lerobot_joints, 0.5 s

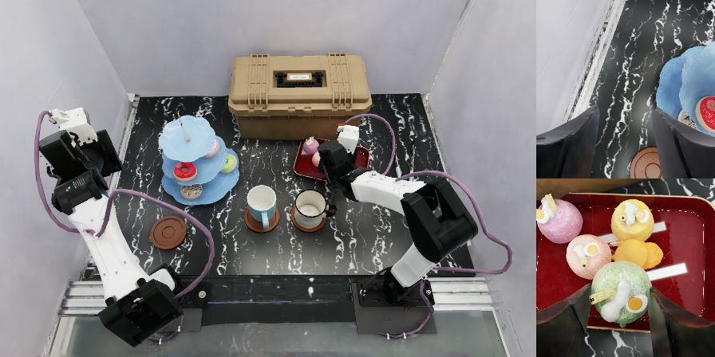R joints 32 94 48 5 35 28, 384 -174 80, 83 -18 -53, -22 -97 -2, 50. L joints 34 60 67 -38 14 8, 277 443 286, 84 27 -48, 31 -95 1, 49. Camera -184 20 947, 51 2 -86, -1 -100 -3
{"right_j1.pos": 31.8, "right_j2.pos": 93.5, "right_j3.pos": 47.6, "right_j4.pos": 4.6, "right_j5.pos": 35.3, "right_j6.pos": 27.8, "right_grip.pos": 56, "left_j1.pos": 34.3, "left_j2.pos": 59.7, "left_j3.pos": 66.8, "left_j4.pos": -37.6, "left_j5.pos": 14.2, "left_j6.pos": 7.9, "left_grip.pos": 54}

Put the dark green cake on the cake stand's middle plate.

{"right_j1.pos": 36.7, "right_j2.pos": 93.8, "right_j3.pos": 59.2, "right_j4.pos": 6.0, "right_j5.pos": 24.1, "right_j6.pos": 13.4, "right_grip.pos": 47, "left_j1.pos": 34.3, "left_j2.pos": 59.7, "left_j3.pos": 66.8, "left_j4.pos": -37.6, "left_j5.pos": 14.2, "left_j6.pos": 7.9, "left_grip.pos": 55}
